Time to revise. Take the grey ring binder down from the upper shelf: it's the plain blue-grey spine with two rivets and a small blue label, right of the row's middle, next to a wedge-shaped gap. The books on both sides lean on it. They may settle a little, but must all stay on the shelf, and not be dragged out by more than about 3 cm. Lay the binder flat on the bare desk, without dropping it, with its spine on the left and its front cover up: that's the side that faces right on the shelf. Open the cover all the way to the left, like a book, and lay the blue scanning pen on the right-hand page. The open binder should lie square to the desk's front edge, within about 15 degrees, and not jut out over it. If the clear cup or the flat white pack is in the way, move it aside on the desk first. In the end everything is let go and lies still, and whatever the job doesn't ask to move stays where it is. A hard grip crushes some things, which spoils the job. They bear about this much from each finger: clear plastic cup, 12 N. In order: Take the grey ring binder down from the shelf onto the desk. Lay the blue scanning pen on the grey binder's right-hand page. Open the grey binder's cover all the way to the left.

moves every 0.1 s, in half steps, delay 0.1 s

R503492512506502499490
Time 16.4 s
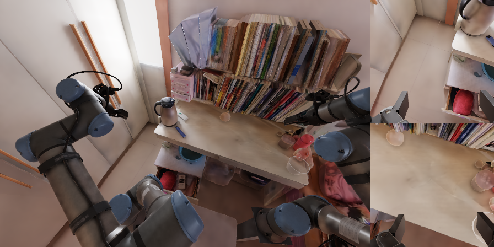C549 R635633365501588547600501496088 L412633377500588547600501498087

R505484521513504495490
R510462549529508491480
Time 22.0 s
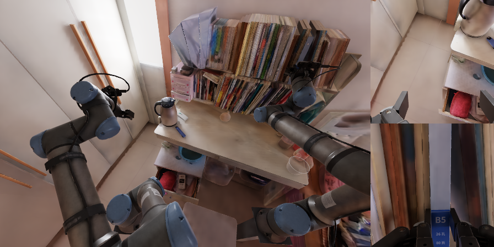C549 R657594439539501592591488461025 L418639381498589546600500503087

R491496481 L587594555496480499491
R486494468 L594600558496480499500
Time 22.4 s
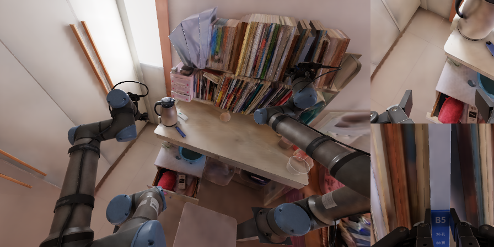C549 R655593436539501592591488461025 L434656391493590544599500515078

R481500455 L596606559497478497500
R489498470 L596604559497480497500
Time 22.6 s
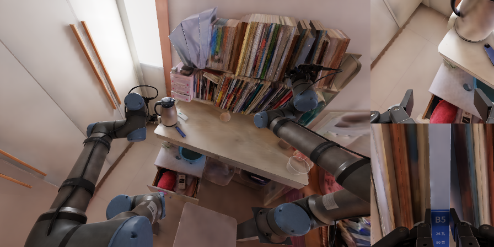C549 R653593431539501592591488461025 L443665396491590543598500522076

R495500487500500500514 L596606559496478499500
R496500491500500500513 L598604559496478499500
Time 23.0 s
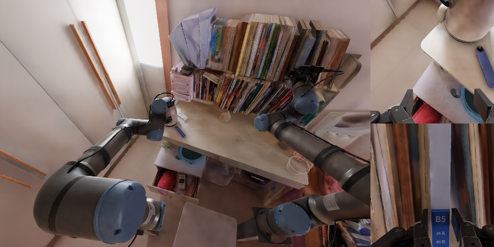C549 R652593428539501592591488461031 L458682406487591539594499534076

R518502539 L597604561498478499492
R523504552 L597604561498478499500
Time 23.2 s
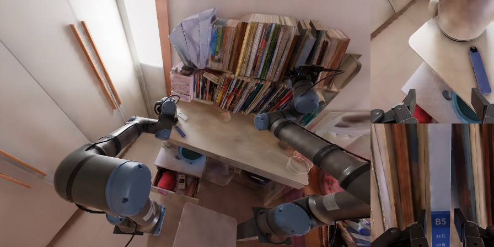C549 R653593430539501592591488461038 L470694413484592537591499542070

R521504546 L592596556496480499500
R516504531 L587590553496482499500
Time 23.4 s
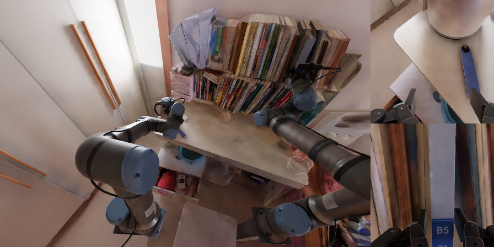C549 R655593435539501592591488461038 L478704418482592535588499548068

R508502515500500500462 L570574543498484499500
R504502509500500500462 L558562536498486499500
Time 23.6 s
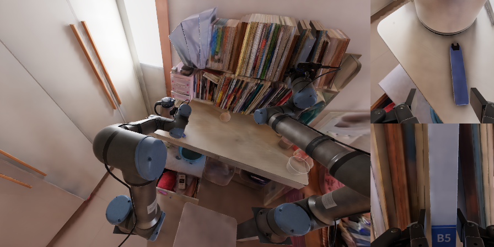C549 R656594437539501592591488461037 L486711423480593532585499553068

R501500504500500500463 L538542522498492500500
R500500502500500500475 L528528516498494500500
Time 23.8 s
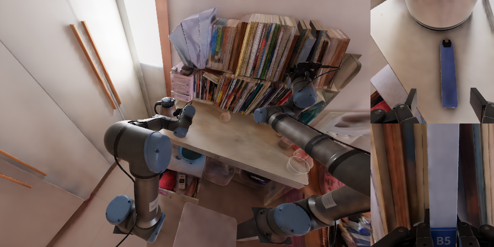C549 R656594438539501592591488461025 L491717426480593531583499556068

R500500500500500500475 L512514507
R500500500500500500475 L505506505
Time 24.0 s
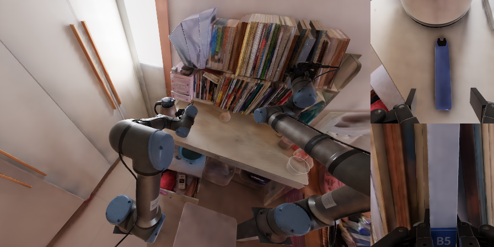C549 R656594438539501592591488461025 L493719427479593530582500558068

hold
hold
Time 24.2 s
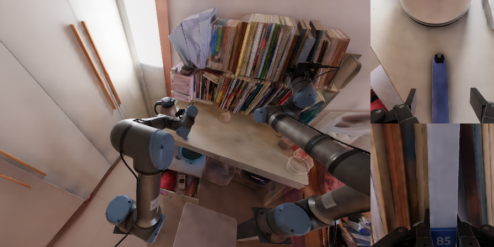C549 R656594438539501592591488461025 L493719427479593530582500558068

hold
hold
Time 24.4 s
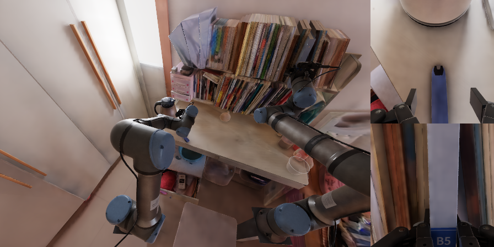C549 R656594438539501592591488461025 L493719427479593530582500558068

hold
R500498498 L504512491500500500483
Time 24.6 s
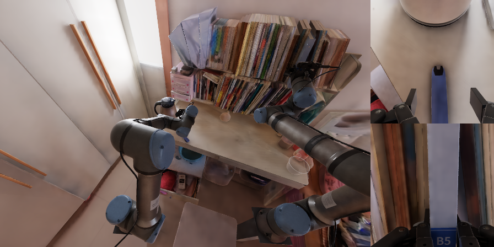C549 R656594438539501592591488461025 L493719427479593530582500558068

R499496496 L508524484500500500483
R494496483502500500490 L515546470500500500478
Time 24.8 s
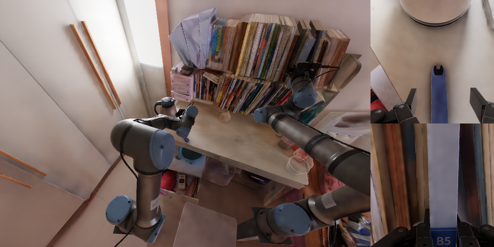C549 R656594438539501592591488461025 L494720427479593530582500558061

R487496470504500499490 L518560465500500500492
R480500451510498498490 L513558476500500500494
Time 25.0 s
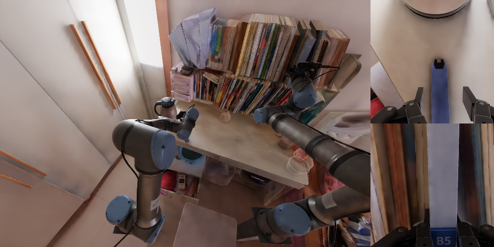C549 R656594437539501592591488461026 L495724424479593530582500558049

R476504442511498495490 L503550493
R474512432517498492490 L497532503
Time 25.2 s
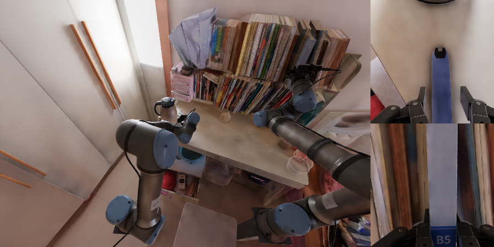C549 R654593434539499592591488461026 L496729422479593530582500558046

R473518430520498491490 L494522501
R473528428522498491490 L496510501500500500460
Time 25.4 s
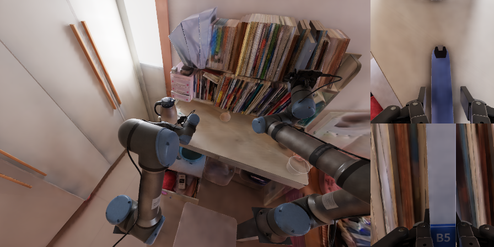C549 R651595426538491592591488461026 L496732423479593530582500558046

R472532426522498491490 L498508500500500500460
R472532424519498491490 L500504498500500500460
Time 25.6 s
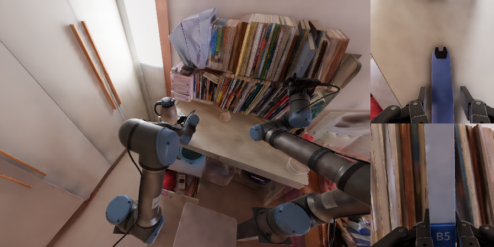C549 R649597419537483591591488461026 L496733423479593530582500558037

R471532423515498494490 L500502498500500500470
R468524417505498497490 L501488494500500500472
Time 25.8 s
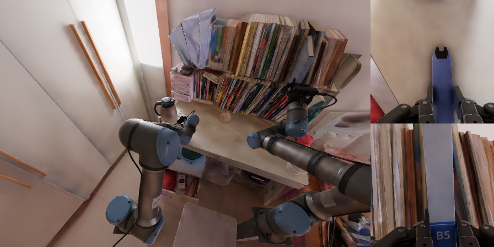C549 R647599414536478591591488461026 L496733423479593531582499558027

R465518414498500500490 L504474491500500500472
R463506412491500504490 L509446487500510500472
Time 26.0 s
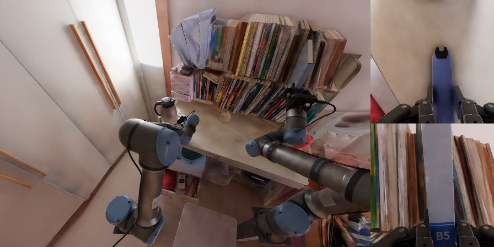C549 R643602405535475590591488461026 L496732422479593531582500558027

R461500413487502505490 L515426486500518500490
R471496431489502505490 L518416490500538500490
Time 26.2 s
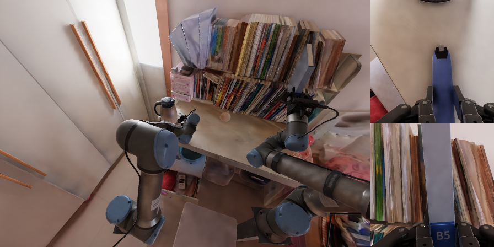C549 R640603397536479591591488461026 L497728421480593531583500555027

R480498451493502504490 L518424490500552500490
R493500481 L517428494500566500490
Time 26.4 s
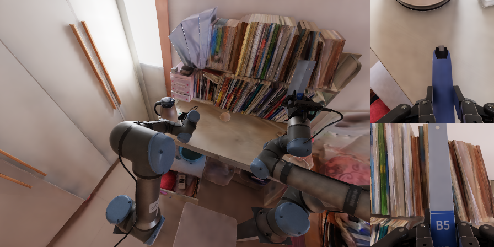C549 R638602391537482591591488461026 L498722421482593532587500549027

R496500493 L518428496500568498490
L518428496500570498490
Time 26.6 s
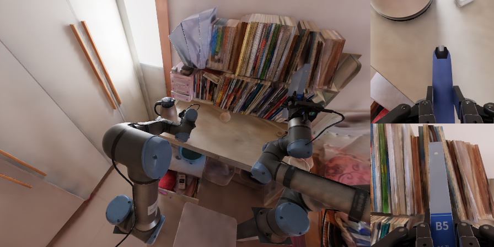C549 R637602389537483591591488461026 L500714420491593536597500525027

L516430496500570500490
L515434494500568500490
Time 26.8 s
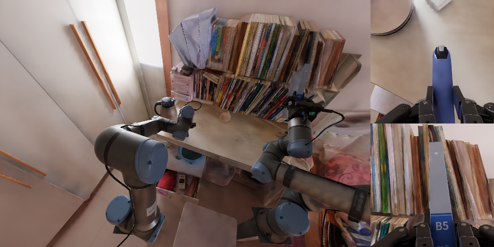C549 R637602389537484591591488461026 L502707420500593537600499502027

L515436494500566500490
L514448497502548500490
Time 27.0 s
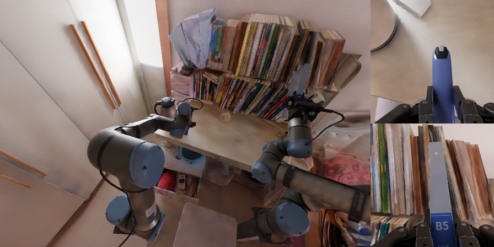C549 R637602389537483591591488461026 L503702419507593536598500480027

L508462498502534500490
L504482499500514500490
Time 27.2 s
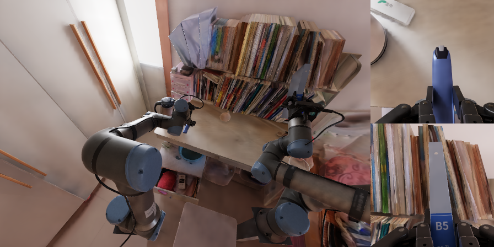C549 R637602389537483591591488461026 L504697419513593534594500466027

L500490502500508500490
L502496500
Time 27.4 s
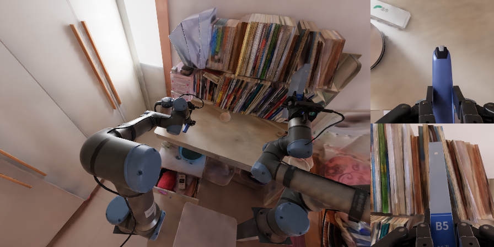C549 R637602389537483591591488461026 L504696419515593534592500461027

hold
hold
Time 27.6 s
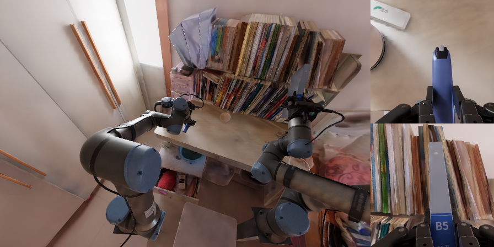C549 R637602389537483591591488461026 L505695419515593534592500461027

hold
R500504498496498499490
R499510496492498500490
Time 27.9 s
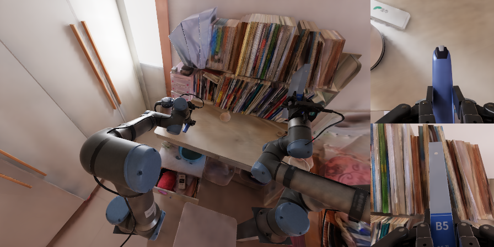C549 R637603389537484591591488461026 L505695419515593534592500461027

R501520494482498500490
R500530492473498500490
